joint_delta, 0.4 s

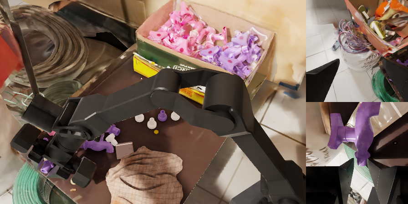R joints 46 128 87 -16 -14 96, 343 106 22, 20 56 -81, -66 -53 -53, 27. L joints 0 70 75 -44 1 -1, 352 308 297, 78 -1 -63, 0 -100 2, 86. Camera -49 43 655, 54 -32 -78, -51 -86 0

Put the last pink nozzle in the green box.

R499492497492502497501
